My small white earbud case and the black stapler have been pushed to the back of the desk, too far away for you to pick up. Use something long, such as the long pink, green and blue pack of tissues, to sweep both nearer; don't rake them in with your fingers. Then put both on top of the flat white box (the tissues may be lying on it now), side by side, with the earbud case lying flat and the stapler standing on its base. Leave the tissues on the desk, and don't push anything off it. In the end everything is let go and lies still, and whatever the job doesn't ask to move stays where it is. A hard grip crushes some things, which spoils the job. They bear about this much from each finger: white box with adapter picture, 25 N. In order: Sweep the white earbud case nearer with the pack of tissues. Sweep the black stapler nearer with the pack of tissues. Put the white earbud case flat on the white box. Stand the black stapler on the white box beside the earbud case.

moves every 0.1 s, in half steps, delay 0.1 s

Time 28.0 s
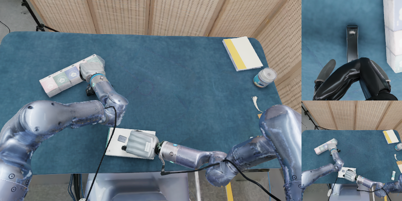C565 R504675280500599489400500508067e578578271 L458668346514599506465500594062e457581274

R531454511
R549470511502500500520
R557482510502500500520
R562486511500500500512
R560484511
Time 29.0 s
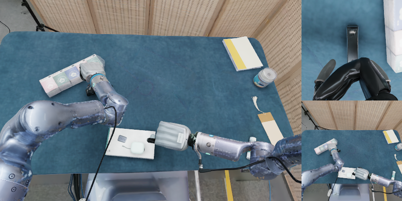C565 R528663285499599489400499508084e591561266 L458668346514599505465500594062e457581274

R531492505
R531492505
R535494506
R527492503
R522494502
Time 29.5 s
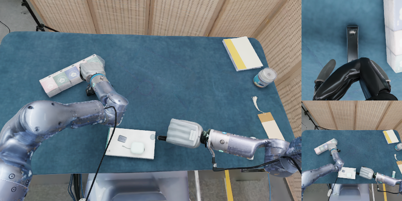C565 R535661287499599490400500508084e594559265 L458668346514599505465500594062e457581274

R518496502
R516498502
R514496502
R512496503
R512496503
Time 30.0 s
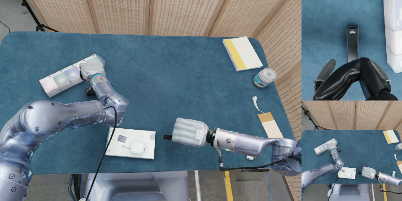C565 R540660287499599490400500508084e595557264 L458668346514599505465500594062e457581274

R512498501
R508500499
hold
hold
hold
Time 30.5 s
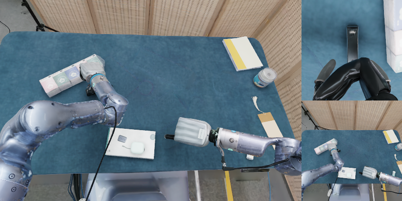C565 R542659287499599490400500508084e595557263 L458668346514599505465500594062e457582273

L500522500
L500544500
L502558496
L502556496
L500544496
L500534496
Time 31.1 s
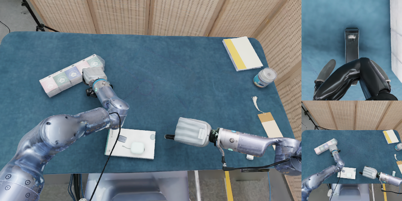C565 R542659287499599490400500508084e595557263 L458677347514599506465500594062e461589270

L498518498500500500460
L500508498500500500460
L498502500500500500464
L498500502500500500482
L498500502500500500482
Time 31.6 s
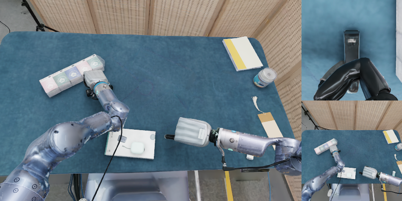C565 R542659287499599490400500508084e595557263 L458681346515599506465500594024e463593268

L498500500500500500482
L498486500
L498472500
L502452496
L505440489
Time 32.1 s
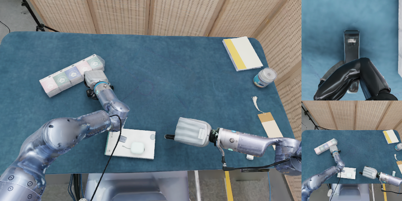C565 R542659287499599490400500508084e595557263 L459680345515599504466501594024e462591269

L504458496
L499478506
L497492506
L498494504
L498496504
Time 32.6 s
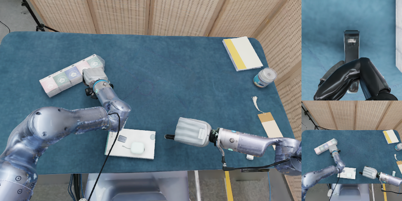C565 R542659287499599490400500508084e595557263 L460673343515599505465500594024e458585272

L498494504
L498496504
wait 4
L516498478500504500490
L531494454500510500490
L538494443500514500490
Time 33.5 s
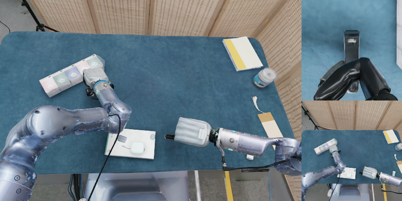C565 R542659287499599490400500508084e595557263 L462672341515599505467500594024e458584273

L532490446500514502490
L534490446500514502490
L536492446500514500490
L536492444500514500490
L534492444500512502490
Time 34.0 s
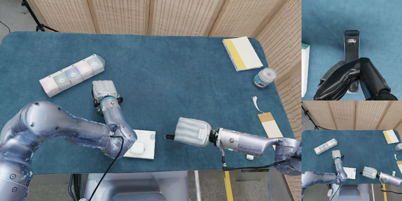C565 R542659287499599490400500508084e595557263 L471671328516599504478500597024e457581274

L536494444500512502490
L540498441500514500490
L542502439500516500490
L540502439500516500490
L539504437498514500490
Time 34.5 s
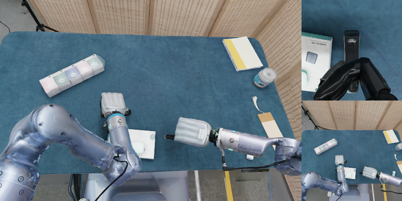C565 R542659287499599490400500508085e595557263 L481669313516599503490499600024e462582273

L540502439498514502490
L542502439498514500490
L541502437500516500490
L534514444500512500490
L531526452498510500490
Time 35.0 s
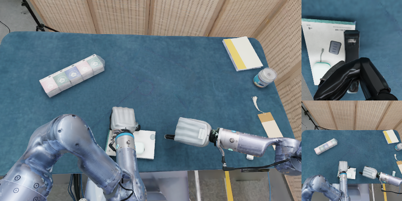C565 R542659287499599490400500508085e595557263 L491669299516599501502499600024e468586270

L517530470e530516483
L506530485e525512485
L497520494500500502530
L497510494498500502530
L497504494498500502519
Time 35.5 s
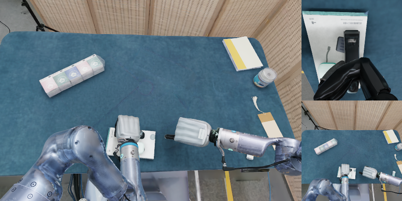C565 R542659287499599490400500508085e595557263 L494674294517599500506499600024e473590267

L498504496498498500506
L496504496
L495504494
L495504494
L498476496
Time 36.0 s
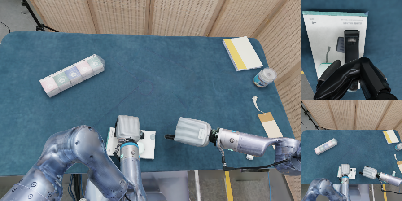C565 R542659287499599490400500508085e595557263 L494675294516599500505499600041e473589267

L498450498
L484428522502500500540
L470426536502500502540
L455426547504498502527
L449432552502498500511
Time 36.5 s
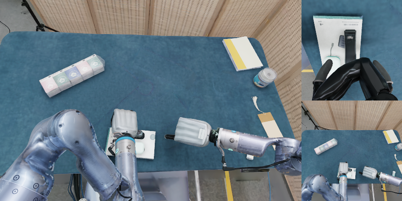C565 R542659287499599490400500508085e595557263 L492664295516599498506501600076e470581271

L500500500500500500506
L500500500500500500500
L488488515
L496498502
hold
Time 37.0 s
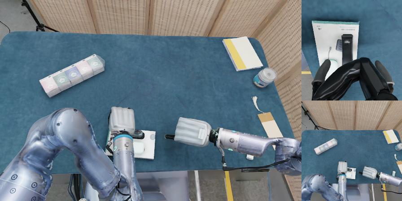C565 R542659287499599490400500508085e595557263 L489663297514599500505500600084e469581272

hold
L492502519
L482504536
L476502551
L474502553
L472498557
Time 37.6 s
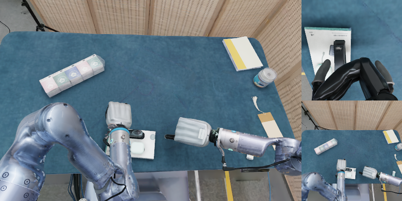C565 R542659287499599490400500508085e595557263 L485664303513599499505501600084e465578273

L470496558
L468488558
L466482556
L467466548
L468454540
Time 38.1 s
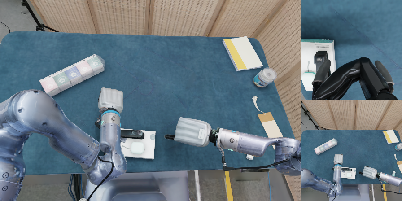C565 R542659287499599490400500508085e595557263 L478663316513599499505501600084e456571276

L470450534
L469448532
L480466520
L491486509
hold
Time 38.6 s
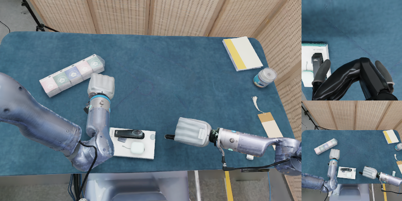C565 R542659287499599490400500508085e595557263 L472653323514599500505499600084e449561276

hold
hold
hold
hold
hold
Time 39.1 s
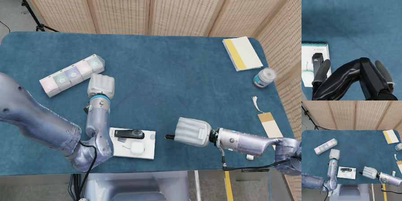C565 R542659287499599490400500508085e595557263 L472653322514599500505500600084e449561276

hold
hold
hold
hold
hold
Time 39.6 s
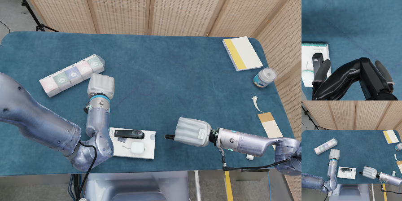C565 R542659287499599490400500508085e595557263 L472653322514599500505500600084e449561276

hold
hold
hold
hold
hold
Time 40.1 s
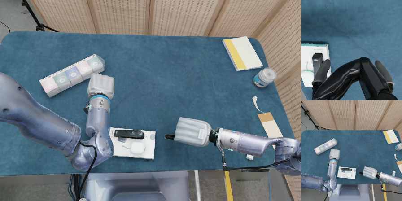C565 R542659287499599490400500508085e595557263 L472653322514599500505500600084e449561276

done
